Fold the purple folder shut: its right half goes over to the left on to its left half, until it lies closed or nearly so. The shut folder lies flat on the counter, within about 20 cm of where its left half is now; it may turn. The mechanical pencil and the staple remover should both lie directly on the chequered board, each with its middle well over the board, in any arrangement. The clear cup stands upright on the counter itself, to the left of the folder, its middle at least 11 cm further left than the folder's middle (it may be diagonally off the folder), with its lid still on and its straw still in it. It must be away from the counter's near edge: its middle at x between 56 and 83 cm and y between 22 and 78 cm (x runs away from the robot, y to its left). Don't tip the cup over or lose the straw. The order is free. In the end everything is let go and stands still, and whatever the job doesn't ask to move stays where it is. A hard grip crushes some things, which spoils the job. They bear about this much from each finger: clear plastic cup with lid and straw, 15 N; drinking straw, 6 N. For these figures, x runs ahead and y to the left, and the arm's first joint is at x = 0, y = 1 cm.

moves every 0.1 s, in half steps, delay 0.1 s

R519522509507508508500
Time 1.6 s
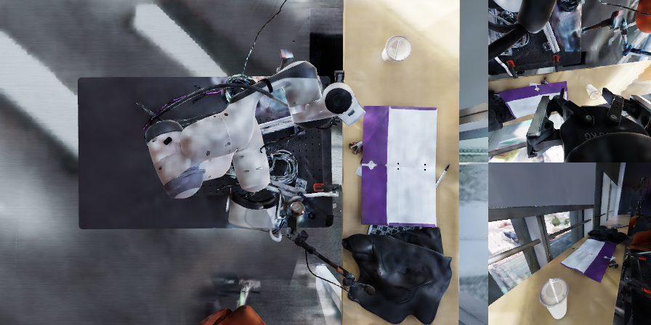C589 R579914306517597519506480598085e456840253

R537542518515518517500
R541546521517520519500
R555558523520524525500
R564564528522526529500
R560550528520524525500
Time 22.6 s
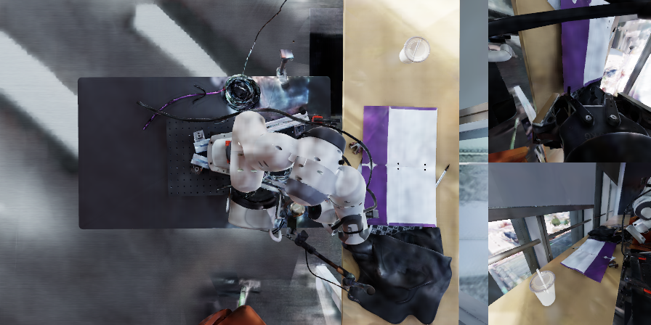C589 R622984200570570487571430506058e549837247

R470510506
R480504505
R492498505
R500494506
R504492504
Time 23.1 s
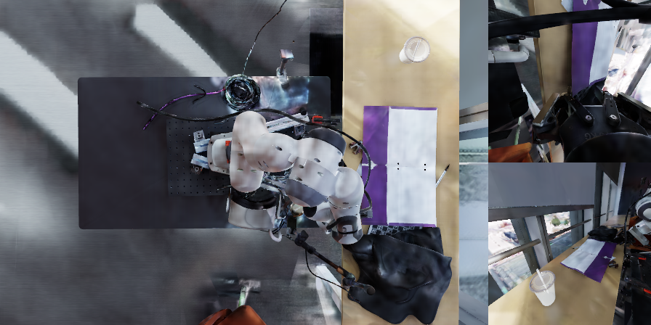C589 R617987200569571486572431507058e549837246

R504492504
R502494502
hold
hold
hold
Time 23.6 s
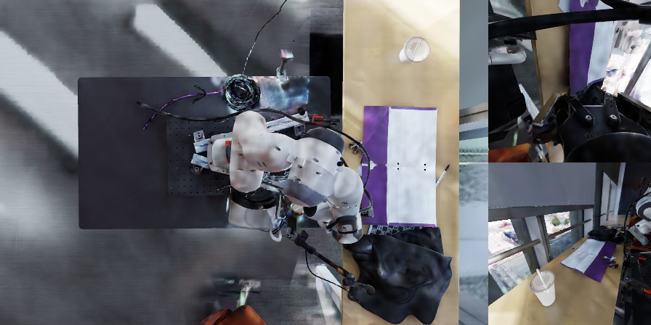C589 R618986201570570486572431507058e549836246

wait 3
R502506496
R506510494
R508516493
R513520491
R515524487
R519528485502500502500
R521532483
R523534483
R523536485
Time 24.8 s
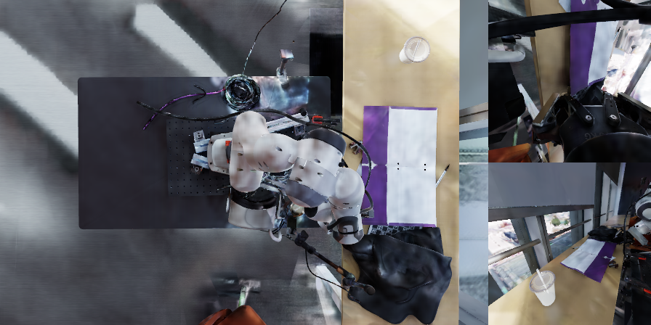C589 R619987200569571486572431507058e550837246

R523536487
R525536488
R525534488504502502500
R525534488
R525534488
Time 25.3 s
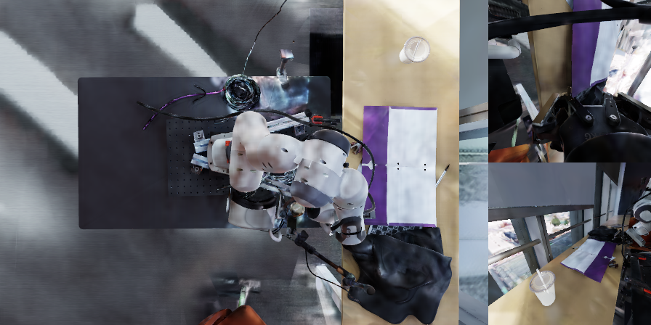C589 R621990198569571486572432508058e553840245

R525534486
R525534486
R525534486e542534507
R523532487e538532508
R523530489
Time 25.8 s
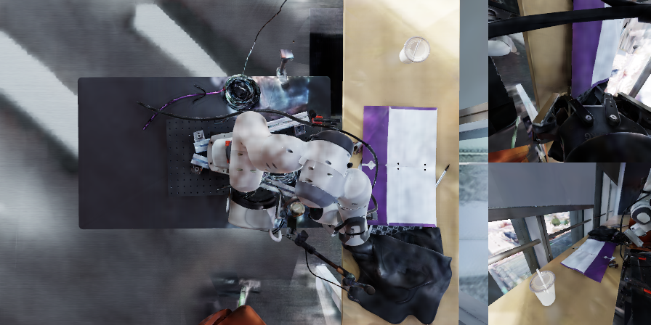C589 R623992197568571486573432507058e556842245

R525530490
R523528489
R523526491
R522526493
R520522495
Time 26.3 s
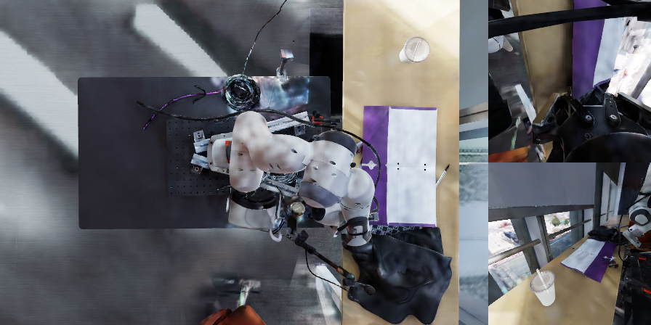C589 R625994196568572486573432507058e559844245

R518520495
R514518495
R512518495
R512516497
R512516497
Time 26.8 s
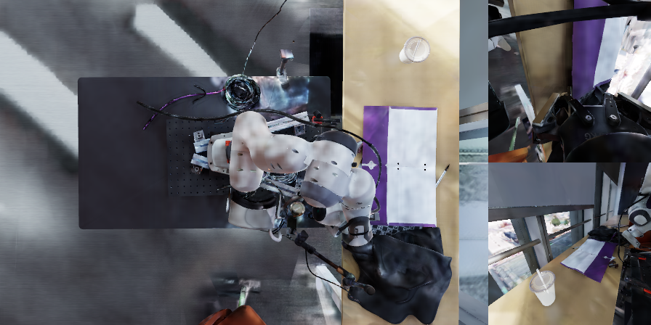C589 R626995196568572486573432507058e560845245

R510516497
R508512497
R504508498
hold
hold
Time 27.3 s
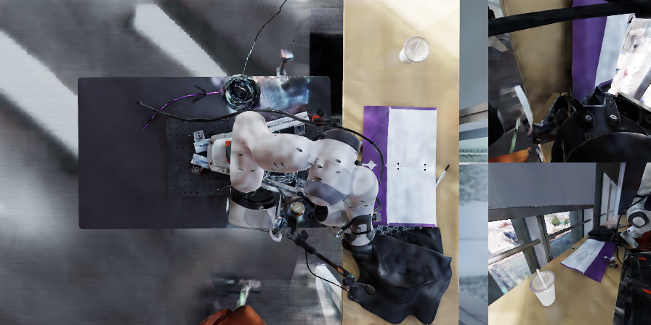C589 R628997195568572486573432506058e562847246

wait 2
R496496502
R498492502
R498484502
R498474502500496502500
R500460506500488502500
R499446510500482504500
R499432514498476506500
R497424516498472508500
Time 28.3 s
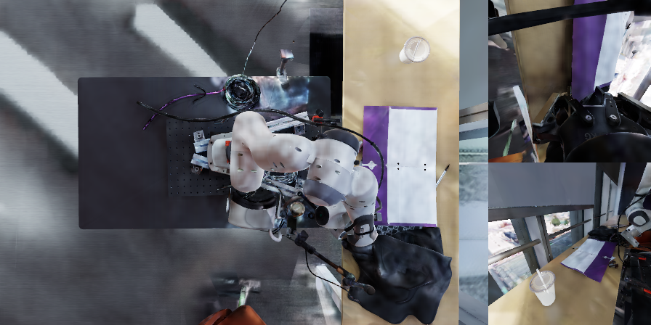C589 R628995196568573491573433511058e561846246

R493420518498470508500
R491418517498468508500
R487420521496464508500
R484420525496462508500
R482422531496462508500
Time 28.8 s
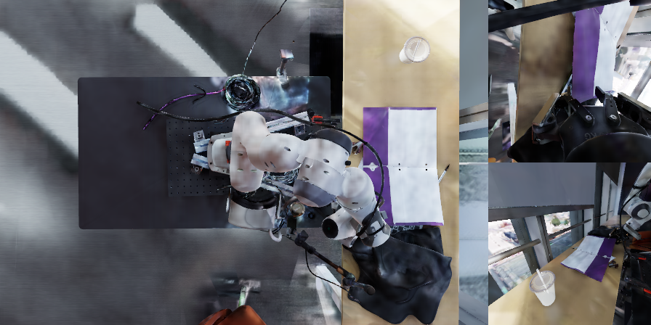C589 R630985199564577505573437529058e554840246

R482422533496460508500
R484422537496458508500
R486424537496456508500
R487426543498452508500
R487428547498450508500
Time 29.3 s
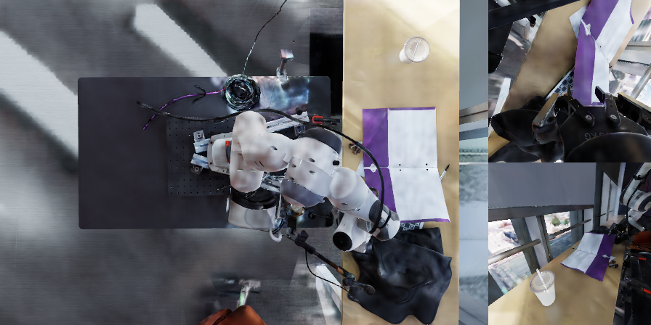C589 R629976204554582520566444550058e545835246

R487430551499448508500
R485432553499448508500
R487434553499448508500
R491436554500446506500
R495440550500446506500
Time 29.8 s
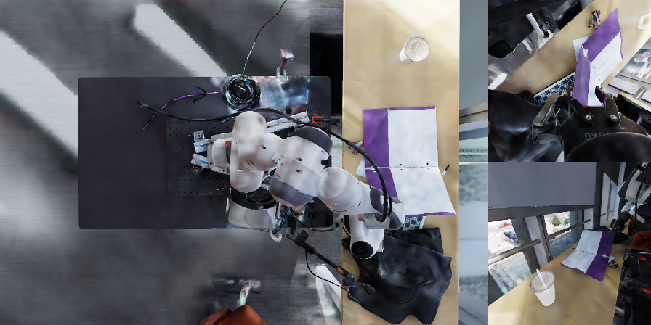C589 R627967212537587534550451571058e539831247

R497444548499446508500
R498456532500462504500
R501466518502478500500
R499474510502490498500
R498478506502494498500
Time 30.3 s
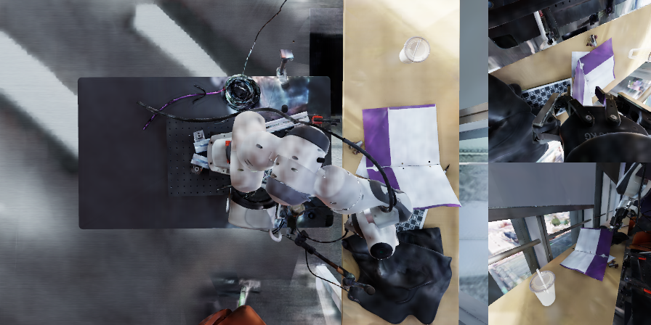C589 R626962218523588540534454582058e537830248

R500478504
R500478504
R502480504
R500482504
R500488504
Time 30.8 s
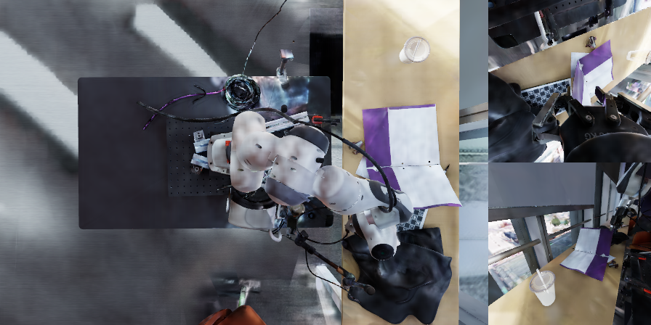C589 R626961218523588541532453582058e536830247

R498494502
hold
R496504502
R496506502
R496506502
R498504500
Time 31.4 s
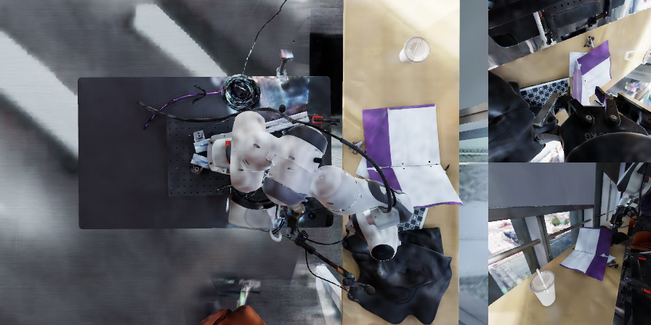C589 R626959219523588542531453582058e535829248

hold
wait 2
R502496506494486496500
R503490514490472493500
R510478531487462489500
R517466543487456487500
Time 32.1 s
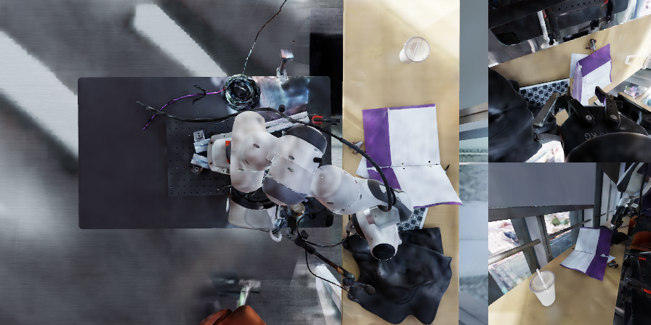C589 R626959220521589541525454586058e534829248

R522456560487454485500
R524450570485452485500
R523458582479466491500
R523468588470480496500
R521478583468494498500
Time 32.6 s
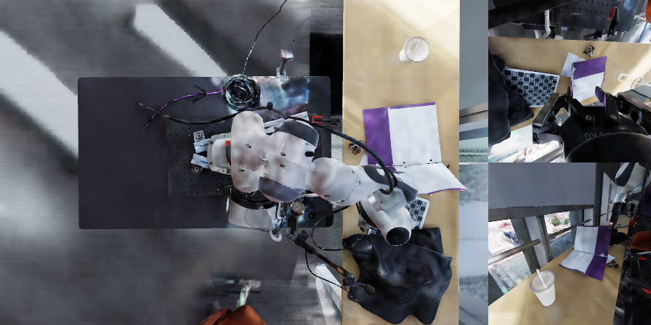C589 R629953231515592537498463593058e530827251

R523490586462500500500
R523496582456504499500
R519504579452506501500
R515510581450506499500
R509516579450506499500
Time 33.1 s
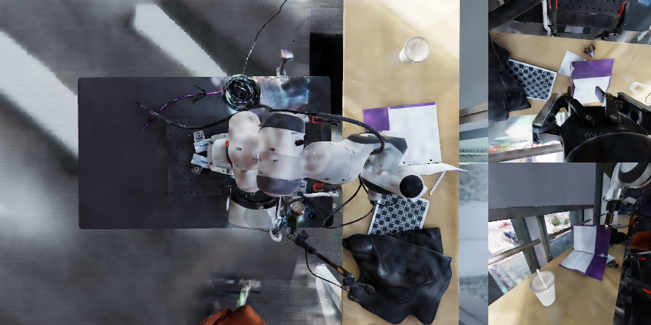C589 R632952246511599511496490599058e526825255

R505518578452506499500
R503522574452506499500
R503526572452506499500
R501538576452506503500
R505544580452506505500
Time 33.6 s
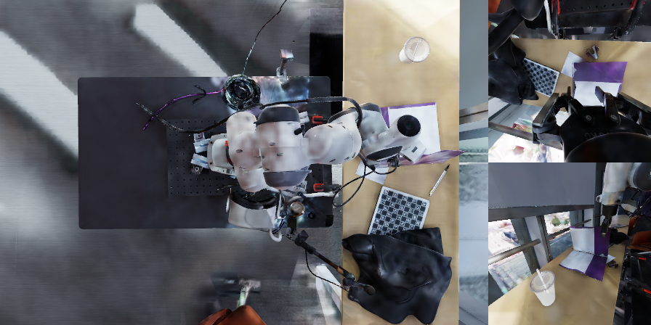C589 R631955260510597477496523597058e527826260

R513550583452506505500
R519558583454506503500
R522554570462504504500
R522562566464504504500
R520566563462504504500
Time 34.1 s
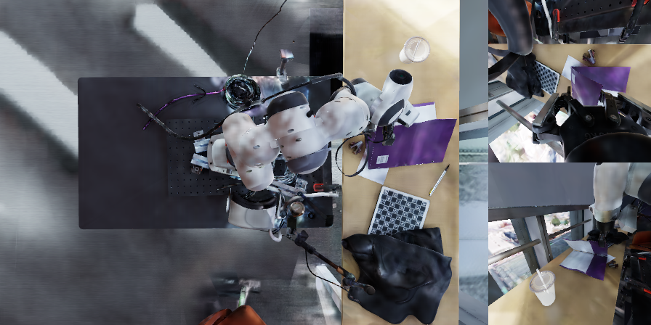C589 R629962274508587451497549587058e538831270

R519560555466504504500
R516570559464504504500
R516578561460504503500
R517574553464504504500
R517586553472502502500
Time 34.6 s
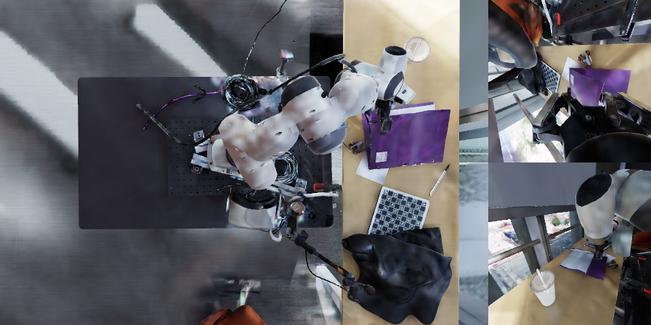C589 R629972282505574433496567574058e550840282

R517594549480502503500
R515588541484502501500e561588552
R514576539488502501500e551578541
R511566541494502500500
R509548549
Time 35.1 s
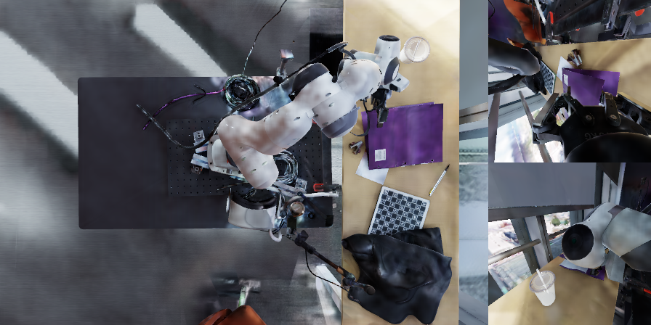C589 R629986289505566425496575566058e559853293

R507534551
R503522544
R501506552
R496494558
R495496550
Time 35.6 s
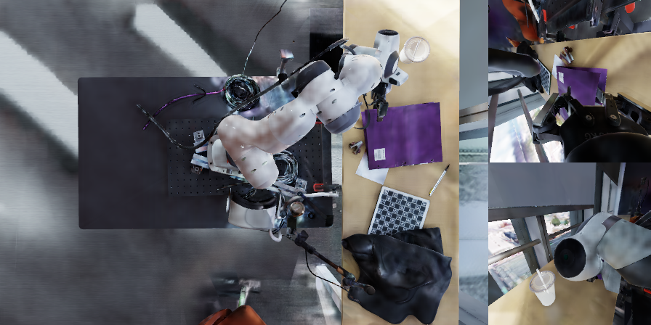C589 R631989295506565425496576565058e561858296

R491502540500506504500
R488510525500506504500
R487516517500506504500
R487518515502506506500
R487518517502506504500
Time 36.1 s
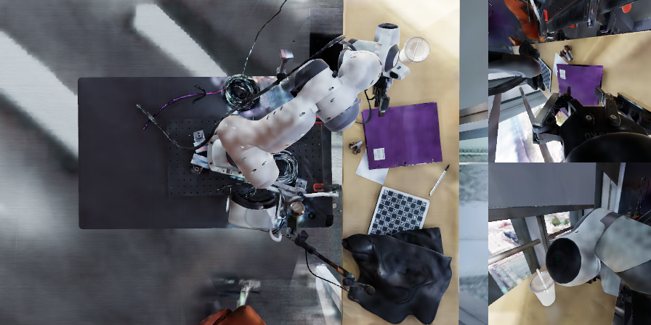C589 R631987299507565424496576564058e561858297

R489516515502506504500
R493510512
R498504508
hold
hold
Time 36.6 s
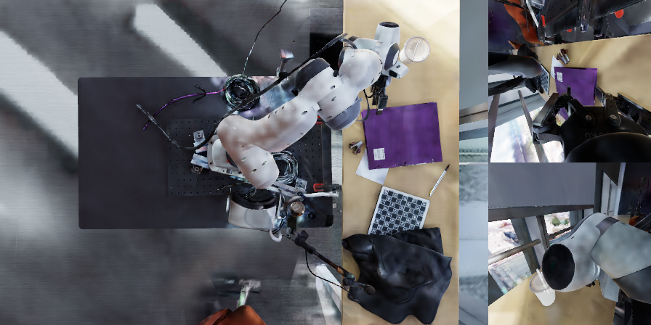C589 R630989301503565424497576565058e562860298

hold
hold
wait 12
R500464506
R499432516
R516420503506492504478
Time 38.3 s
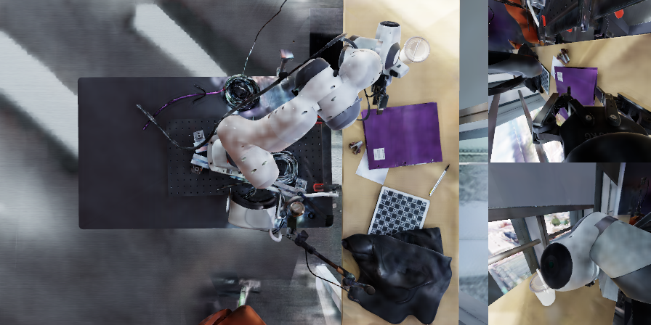C589 R630988301503565424497576565058e561859297

R531424490512486507478
R545450461517482509481
R552476435521478511491
R557498429523476511500
R561506424523474509500
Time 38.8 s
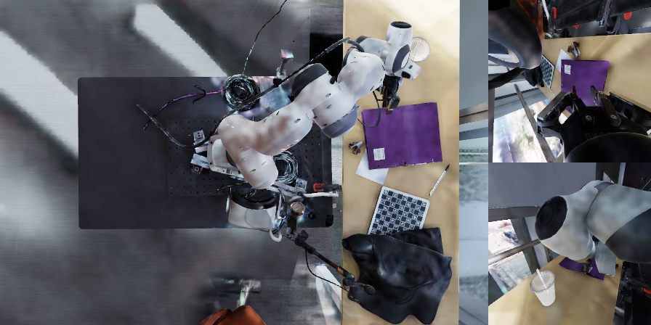C589 R637976298505571429487571570036e559852291

R565508426523470509500
R562506436522470507500
R562504436522470507500
R564504436522470507500
R562504440522470505500
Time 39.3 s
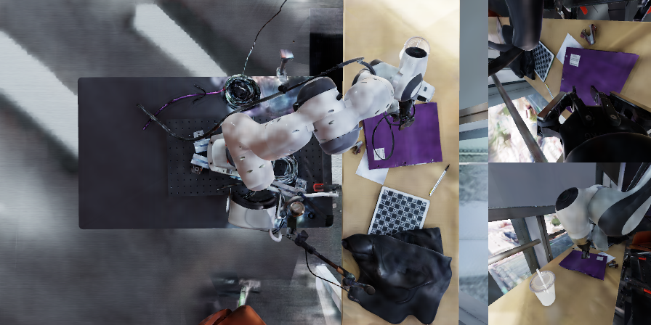C589 R648976284507581441471558576036e560848280

R564508436522470505500
R564510436524470507500
R562512440522472507500
R562516442523472509500
R566518446525474510500
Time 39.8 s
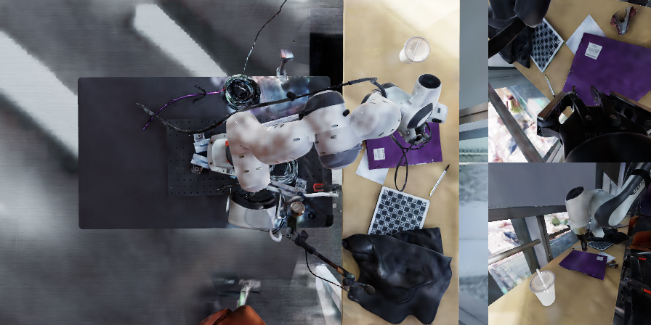C589 R659977270511588453455546576036e562847271

R569520454525474510500
R575528453526474508500
R581536451526474508500
R581540453526476508500
R585544449526476508500
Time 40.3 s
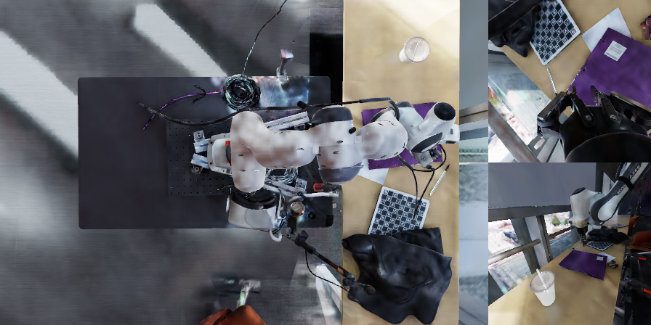C589 R668978258509594467440532573036e566850261

R589546450526474508500
R589546450526476508500
R589548448526476508500
R588548445523476509500
R583544447521478509500
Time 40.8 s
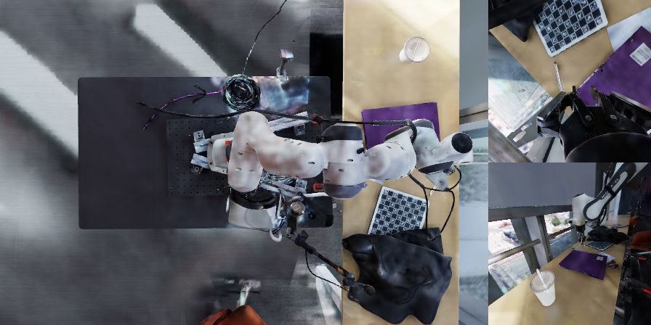C589 R679982246506598482427517566036e572859250

R569538462518484507500
R564534470516488505500
R556532475514490505500
R554528477514490505500
R548526477512492503500
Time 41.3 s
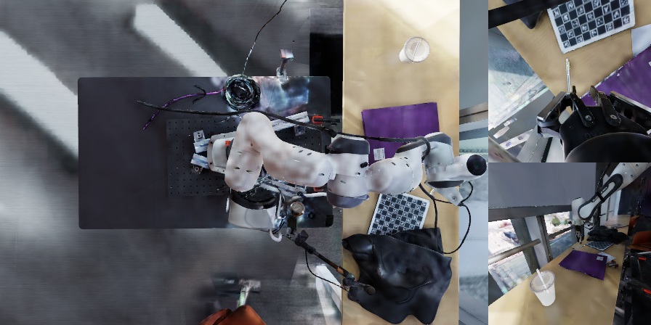C589 R687986239502600491419507559036e577870243

R544526477510494503500
R539524480510496501500
R535522482510496501500
R533522484508498501500
R531520482508498501500
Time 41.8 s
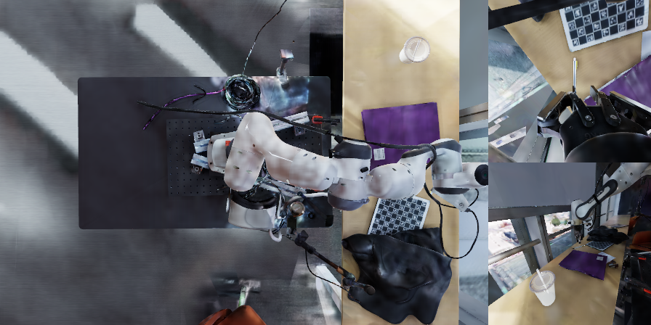C589 R691988235500600496416502555036e580878240

R531520484508498501500
R527518488506500500500
R523518491
R518516493
R516514495
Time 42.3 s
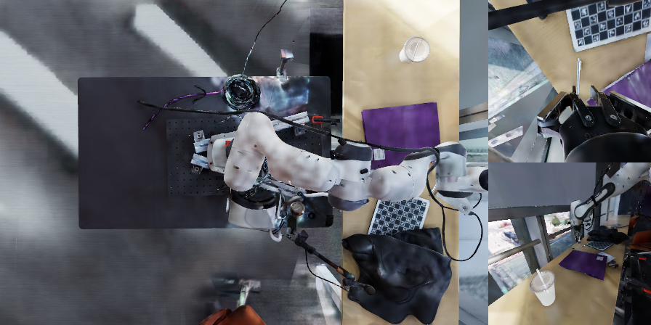C589 R694989233499600498415500553036e582882240

R514512495
R512512497
R512512497
R508510497
R506504496
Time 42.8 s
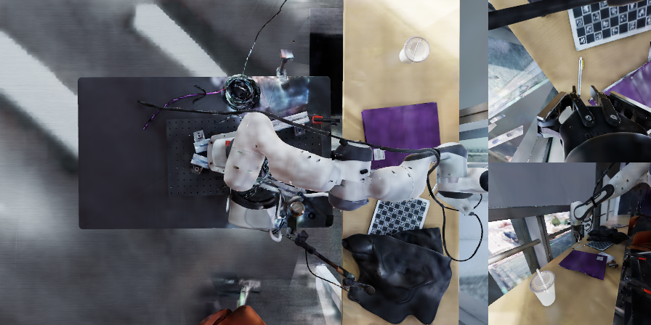C589 R695990233499600499416500554036e582885240

hold
hold
R498496502
R498498502
R496498502
